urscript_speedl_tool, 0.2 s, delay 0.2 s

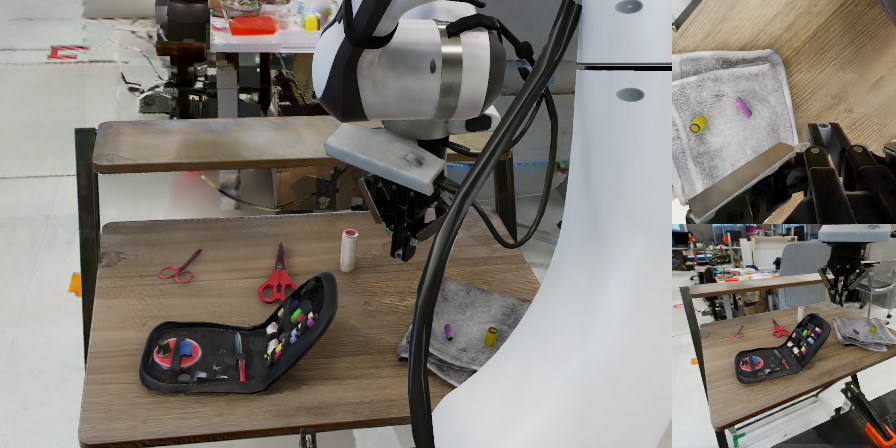R 115 574 843, 0 100 -1, -81 1 59, 11. Camera 704, 3 54 84, 100 -5 0

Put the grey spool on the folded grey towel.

speedl(in_tool([-0.071, -0.086, 0.066, 0.01, 0.01, -0.46]), a=5)
rq_move(254)
